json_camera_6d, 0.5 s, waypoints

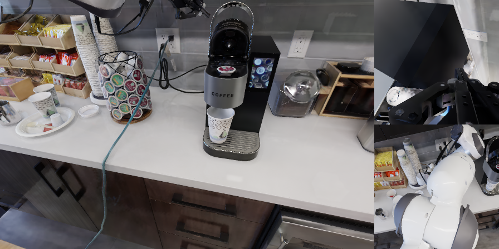R 57 -344 569, 76 27 60, 47 -86 -22, 0. Camera 483, -3 -80 -60
{"arm": {"position": [0.057, -0.344, 0.569], "rotation": [-0.452, -0.444, 0.774, 0.469, -0.856, -0.216], "gripper": 0.000}}

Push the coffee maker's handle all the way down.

{"arm": {"position": [0.078, -0.343, 0.582], "rotation": [-0.457, -0.401, 0.794, 0.437, -0.879, -0.192], "gripper": 0.000}}
